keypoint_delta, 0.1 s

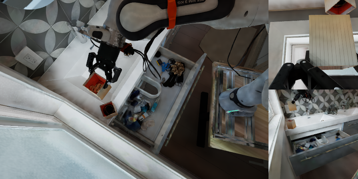R -149 516 193, -41 66 -63, 83 -2 -55, 72. Camera 751, -1 95 30, 100 1 0

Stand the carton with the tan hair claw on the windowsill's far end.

R462503473505502501498505506
